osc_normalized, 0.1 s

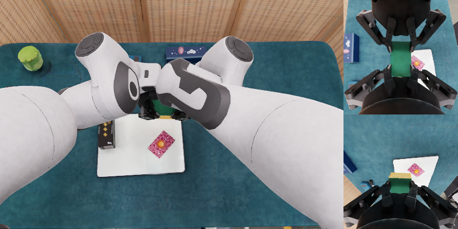R 523 -25 138, -1 38 -93, -100 -2 1, 50. L 522 35 138, 0 -37 -93, -100 -1 0, 51. Camera 213 -19 857, 37 0 -93, 4 -100 1

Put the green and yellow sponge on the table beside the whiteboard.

[-0.005, 0.004, 0.001, 0.000, 0.000, 0.000, 0.76, 0.000, 0.001, 0.006, -0.002, -0.004, 0.000, -1.00]
